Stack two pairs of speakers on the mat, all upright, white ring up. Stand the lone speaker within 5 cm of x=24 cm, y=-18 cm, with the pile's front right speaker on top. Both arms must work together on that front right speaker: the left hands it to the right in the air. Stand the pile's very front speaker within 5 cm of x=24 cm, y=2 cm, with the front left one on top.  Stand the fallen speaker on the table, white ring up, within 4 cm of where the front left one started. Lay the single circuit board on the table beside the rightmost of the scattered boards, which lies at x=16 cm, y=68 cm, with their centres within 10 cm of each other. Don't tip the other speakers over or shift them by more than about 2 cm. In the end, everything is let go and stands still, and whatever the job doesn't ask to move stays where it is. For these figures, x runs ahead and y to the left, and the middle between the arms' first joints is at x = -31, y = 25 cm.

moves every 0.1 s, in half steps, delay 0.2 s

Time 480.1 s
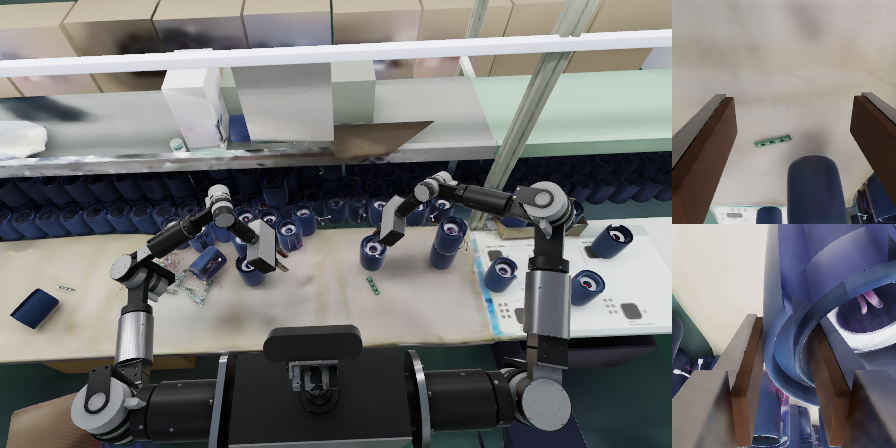C556 R528787432458590508484501401017e619686381 L443778401541591505490499599043e341744374

R547530520 L373520505500502500500
R524516510 L386518504
R505506502 L398516505498502501500
R500500500 L426512501
L449508502e471516472
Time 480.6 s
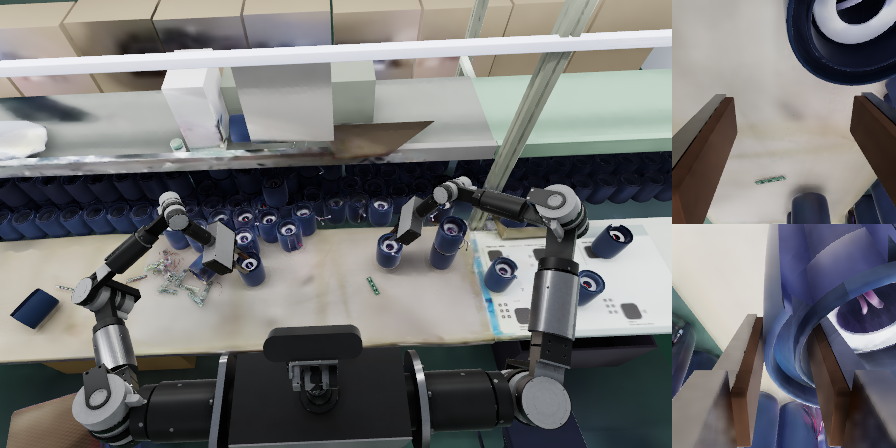C556 R538794436458590510479501402017e627690380 L412783402541591504493499600043e319750361

L475504500e487514484
L496502500
hold
hold
R499514498 L510512502
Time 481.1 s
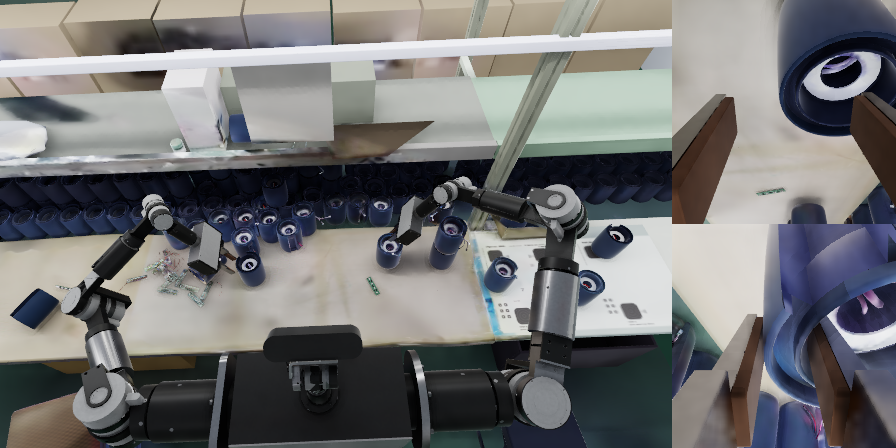C556 R538794436458590510479501402017e627690381 L406784402541591503492500600043e314753357

R498528496 L520524503
R500528496 L531538504499500498500
R501522497 L539546504
R500512500500500500527 L530546502
R500502500500500500527 L522540499
R500500500500500500516 L515534499
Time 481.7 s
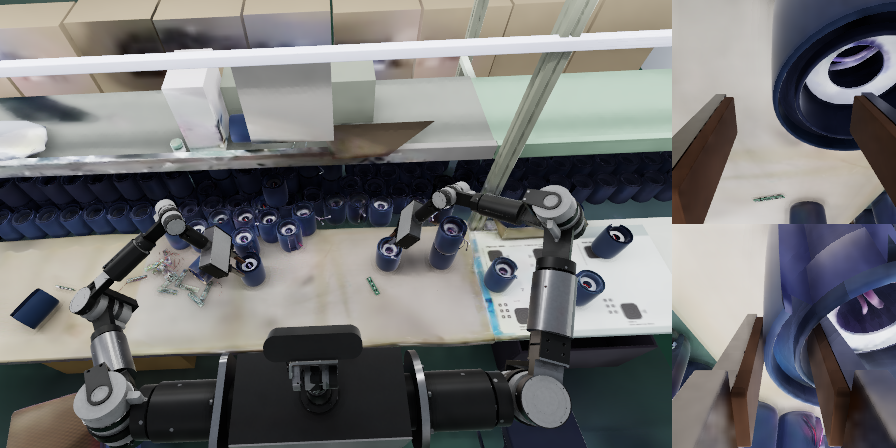C556 R538799436458590510479501402026e627692382 L413793403541591503492500600043e318757358

L512530501
L504516500500500500460
L500504500500500500460
L500500500500500500479
L500500500500500500484
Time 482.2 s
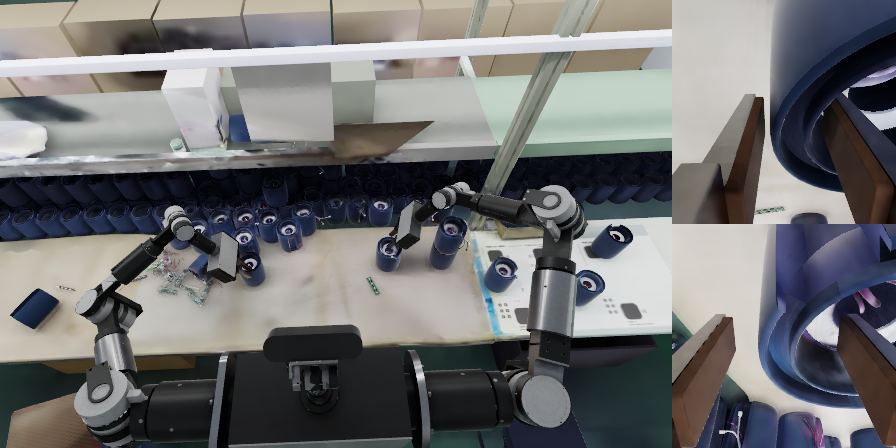C556 R538799436458590510479501402042e627692381 L416799403541591503492500600017e319759358

L500500500500500500484
L500500500500500500484
R504482498 L504480495
R508464498 L509462491
R504440495500498500500 L536444490
R501422493 L560436488
R470414482500488500500 L589446493
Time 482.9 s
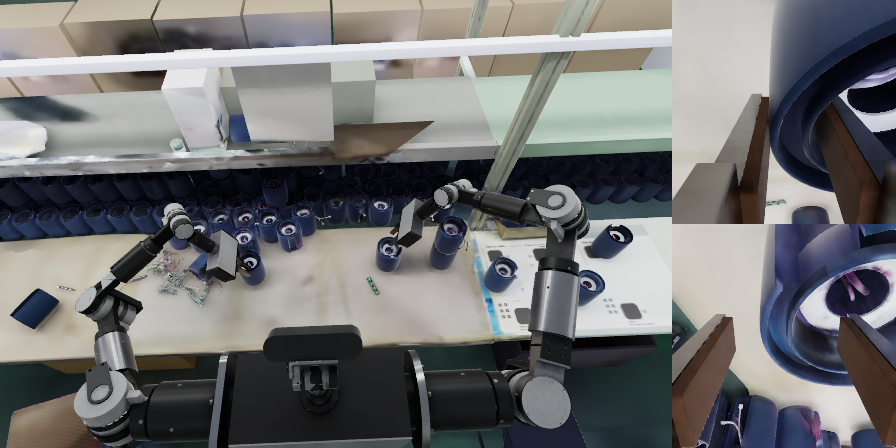C556 R539792435458590509480501402042e627688380 L419792401541591503492500600017e323756361

R440414469500480500500 L613460499502500499490
R426416465501478502500 L621466497
R425418465500478500500 L621466497500498500490
R425418465500478500500 L619464497
R425418465500478500500 L619464497
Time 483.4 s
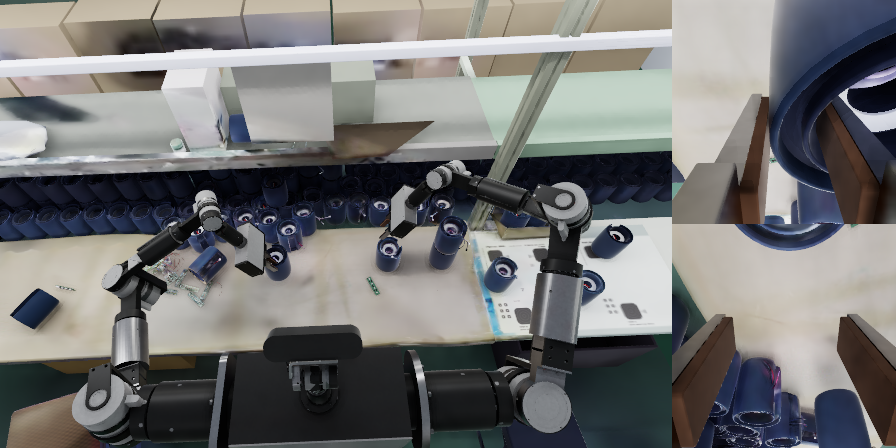C556 R525770427457590501496500400042e621679377 L447781400542591504490500600017e344747374

R434430470500482500500 L621464497502498499490
R442440472503484501500 L620464495
R457456480503488501500 L618466496
R470468487500492500500 L619466497501498502490
R486484494e492508506 L606470495
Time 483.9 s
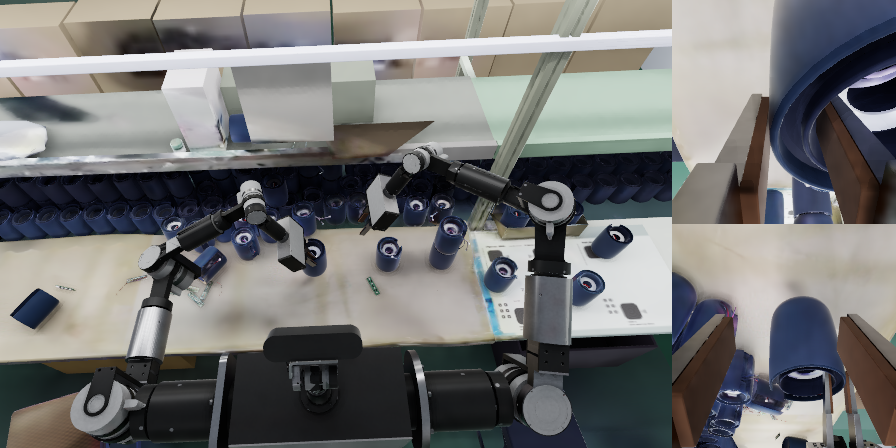C556 R509752419457590495512501401042e610674376 L479772400542591505489500599017e371737382

R496496500e502512508 L593472496
L567480498
L546486498
L524492498
L506498499
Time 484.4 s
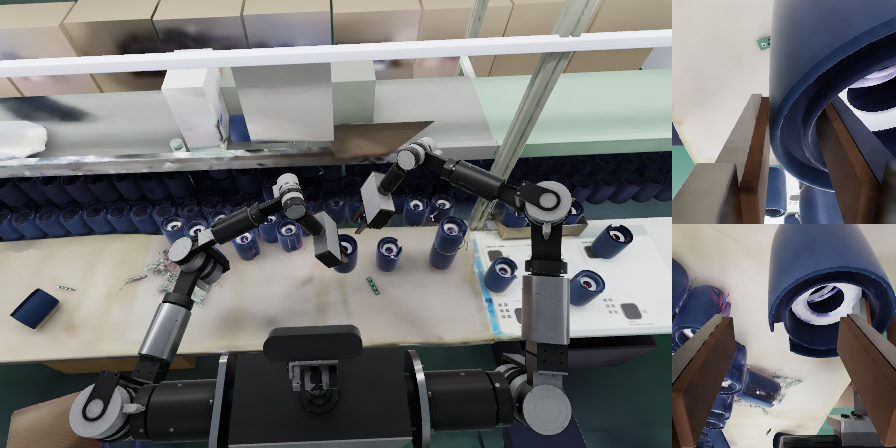C556 R507750418458590494514500401042e607674377 L501766399541591506488499599017e392728382

hold
hold
R490512498
R480524497
R472540495
R466548496
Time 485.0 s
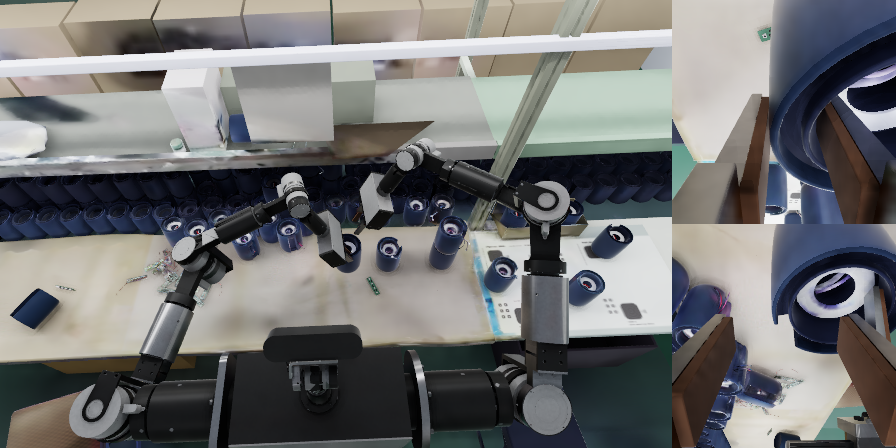C556 R505753418457590494514500401042e606675378 L501765399541591506488499599017e394727381

R473546496
R480542497
R485534497
R489528497
R495516498500498500460
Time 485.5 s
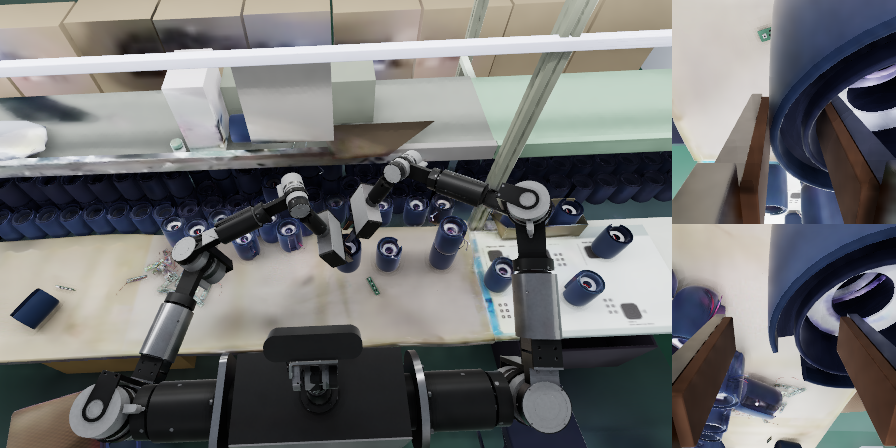C556 R499764418457590494514500401042e601680381 L501765399541591506488499599017e394727381

R499504498500498500460
R500500500500500500479
R500500500500500500484
R500500500500500500484
R500500500500500500484
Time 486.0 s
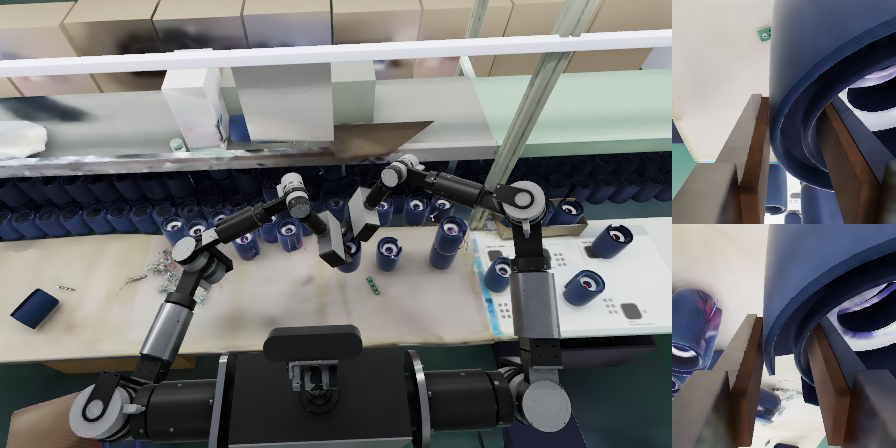C556 R498766418457590494514500401017e600681382 L501765399541591506488499599017e394727381

L500500500500498500527
L500498500500498500527
L500498500500500500516
hold
L492480498
L483458498e480460501
L447466499503492496500e436472507
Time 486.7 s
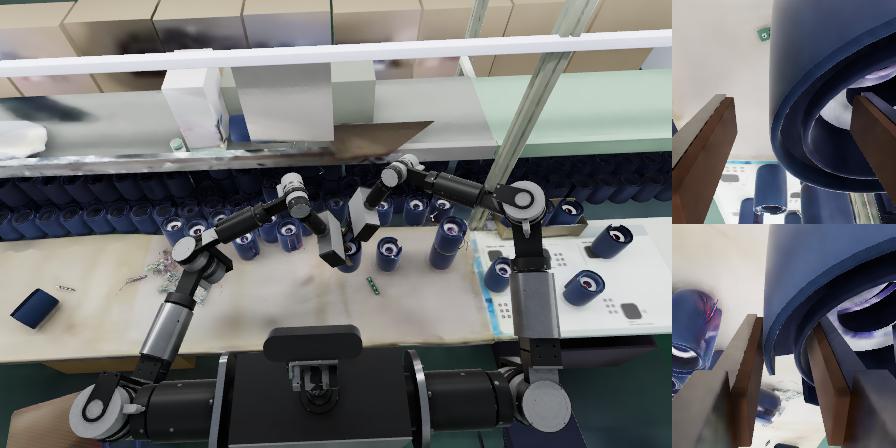C556 R498766418458590494514500401017e601681382 L501764399541591506488499599043e390727382

L411480500503486494500
R518500508500504500490 L388502499504484491500
R535498515500508500490 L375520499508480489500
R561498529500516500490 L370528499508480489500
R580498539500520500490 L370528499505480488500
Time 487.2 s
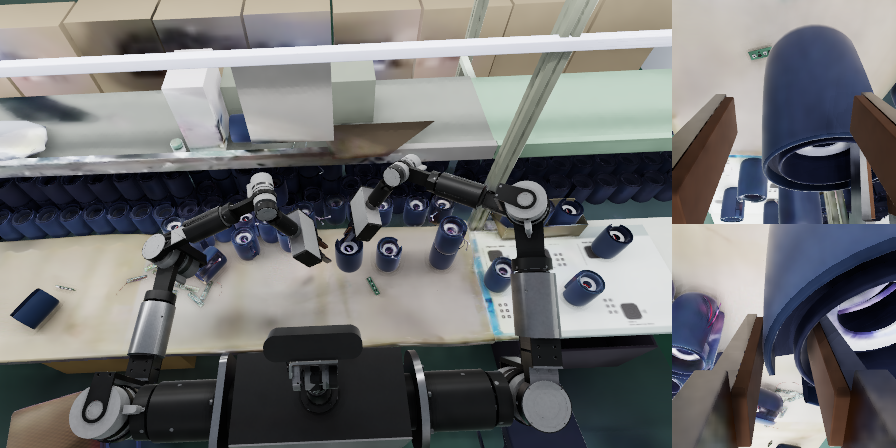C556 R502766419457590495512500401017e605680381 L477761398546588515475496597043e367728381

R601498548501526502490 L369526498505480488500
R612498553501530502490 L369526498506480490500
R605496548500526500490 L372526498506480490500
R593496543500522500490 L372528498508478489500
R567498532500516500490 L369528498508478489500
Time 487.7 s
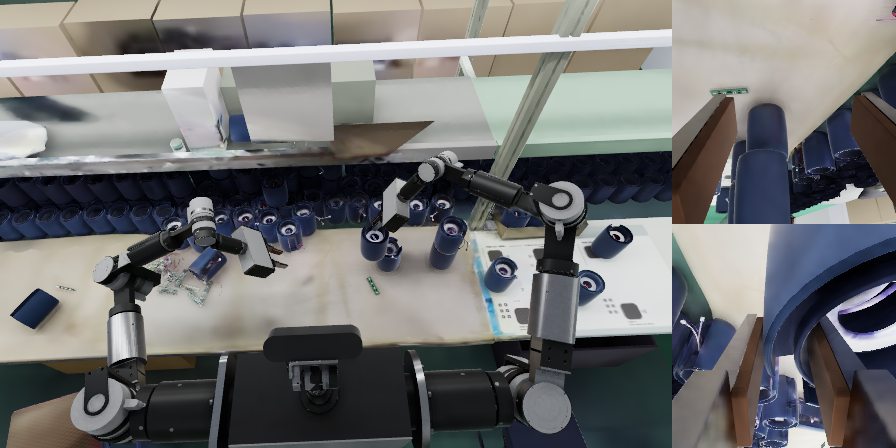C556 R527765431457590505489501401017e621679377 L443768397551581529457494590043e330743368

R546498523500512500490 L368528496505480488500e386566389
R524498510500506500490 L369528498505480488500e395564377
R506500503 L371528497506478490500
L370528495506478490500
L368530496506480490500
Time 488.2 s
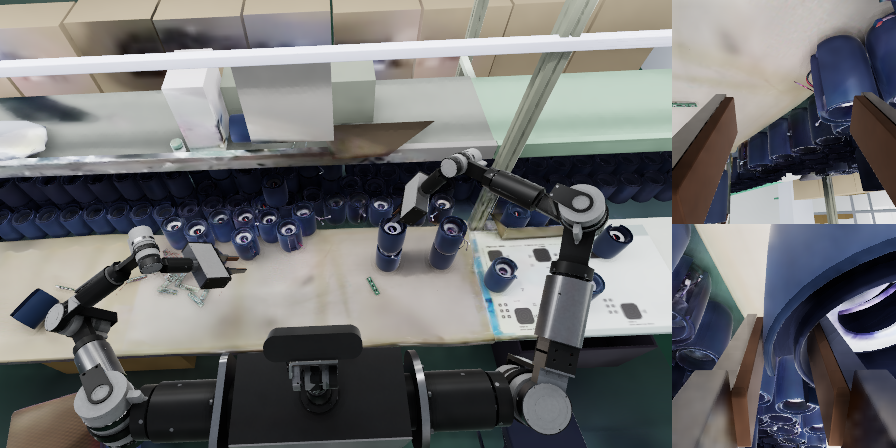C556 R538765436458590509480501402017e629678374 L409774397552573544440494580043e300756337

L367536494504478491500
L371540492503478489500e444494328
L388566485505478488500e458482329
L404592477505476488500
L434604470502480492500
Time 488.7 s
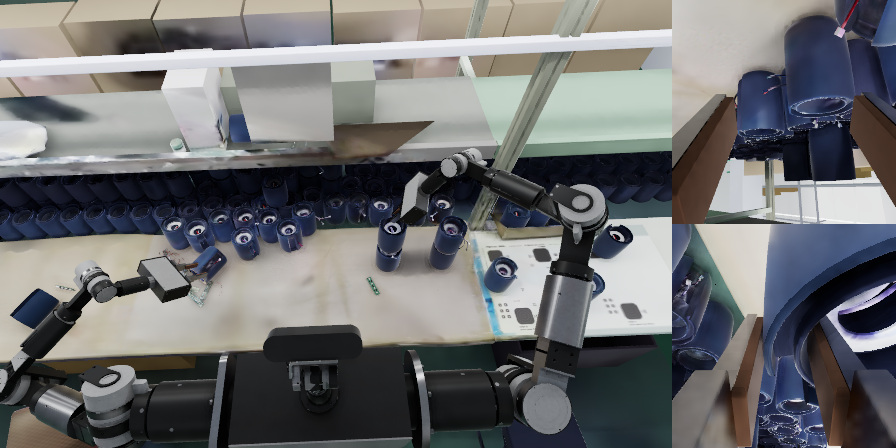C556 R538765436458590509480501402017e629678374 L376784396550563560425497566043e283756297

L461608469501484493500
L481584474502488495500
L490560481501492497500
L495530491
L498510496
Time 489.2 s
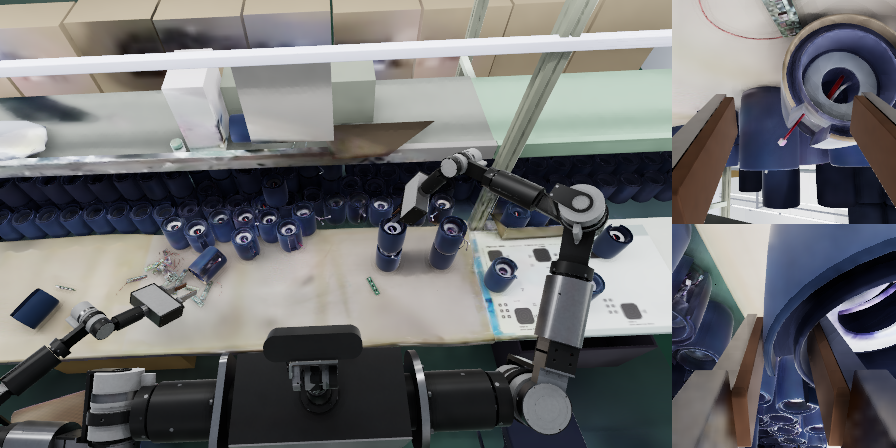C556 R538765436458590509480501402017e629678374 L366806390545557568417500555043e279749276

hold
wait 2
R499514498 L508508514
R499528498 L517516527500498500500
R499528498 L525520543500496500500
R500522500 L531524554500494500500
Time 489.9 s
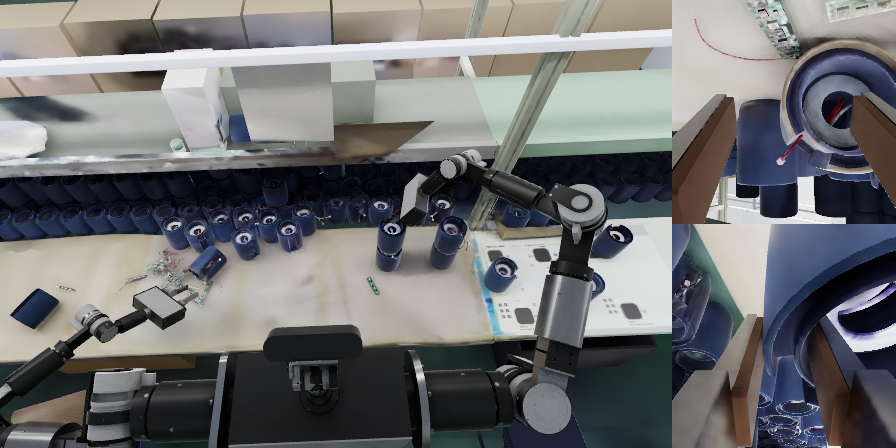C556 R538768436458590509480501402017e629679374 L368810393544558568416500554043e281754279

R500512500500502500527 L531516549
R500504500500502500527 L526510540
R502500499500500500516 L520508533
L518504529e520540525
L510502515500500500460e515528510
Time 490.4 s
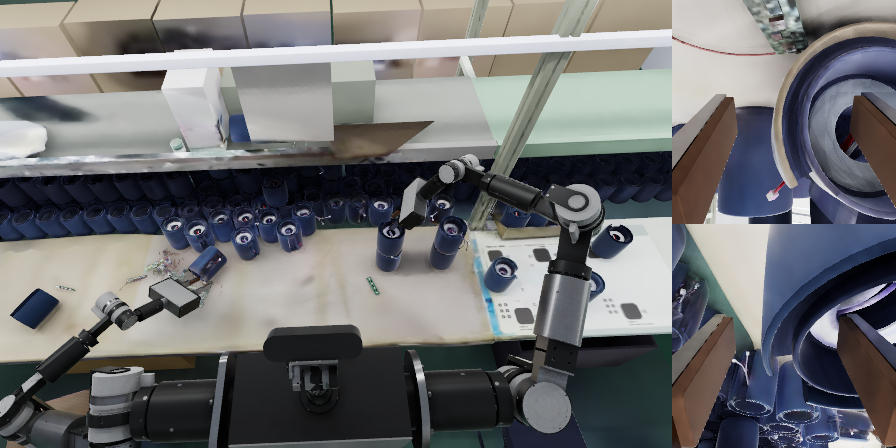C556 R538771436458590510479501402041e629680375 L374814404542558569415500552043e286769289

L504500503499500498460
L500500500500500500479
L500500500500500500483
L500500500500500500483
L498500501500500500483
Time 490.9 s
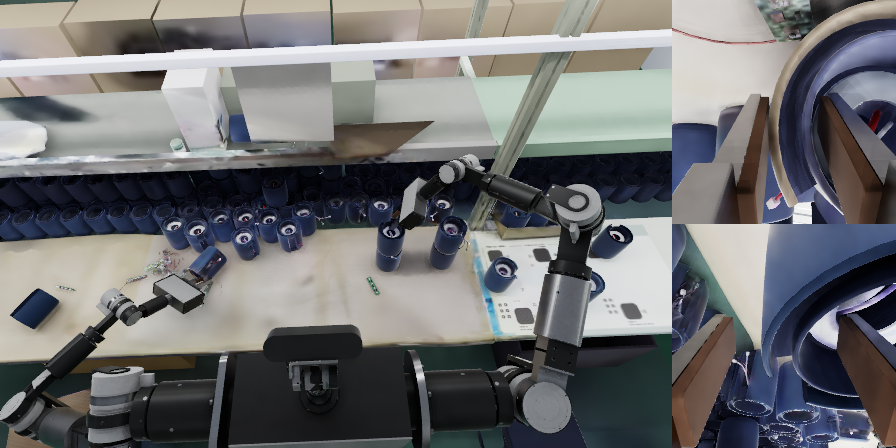C556 R538771436457590510479501402041e629680375 L376814406542558569415500552018e288773291

R504480500 L496480493
R508460498 L494460485
R506446486503484494491 L500440479492512518490
R503438471507470487491 L506426474485522535490
R489464458513452482495 L514418479483530545490
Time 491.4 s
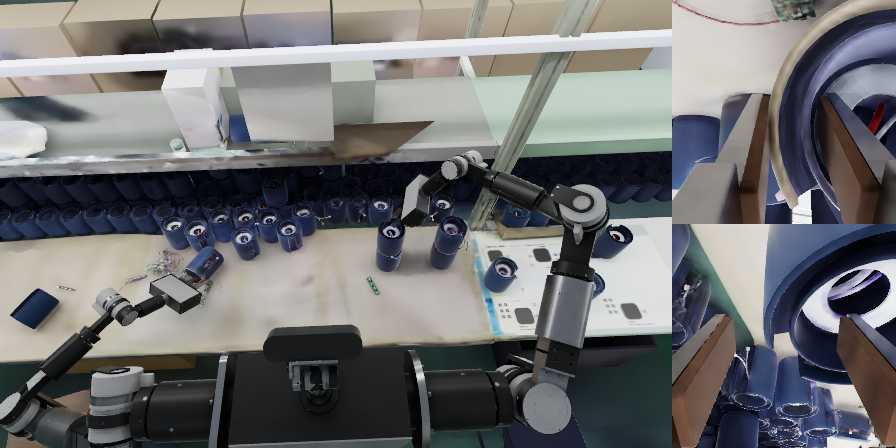C556 R539764434459591508485502401038e628677374 L375808402541564565417498555016e288770297

R478492446517438477500 L521428480479534554490e540482667
R475504441516434475500 L527432488477536555490e564470691
R475504441516434475500 L534436491477538555490
R474506443516436475500 L544450497477538555490
R474508443516434475500 L551462502477536555490
